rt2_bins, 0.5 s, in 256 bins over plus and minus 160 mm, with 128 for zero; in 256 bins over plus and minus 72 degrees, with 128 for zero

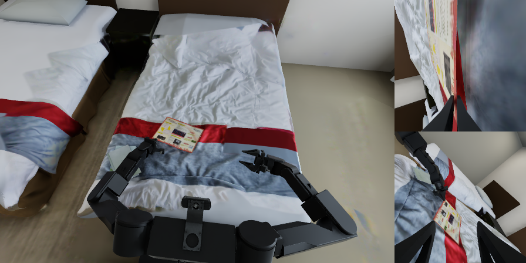R 394 -200 260, 20 98 1, 67 -14 73, 49. L 591 296 18, 85 -25 -47, -45 13 -88, 4. Camera -101 -2 1152, 57 3 -82, 9 -100 3

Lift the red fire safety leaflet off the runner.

0 128 128 128 128 128 128 128 127 129 136 128 125 128 255
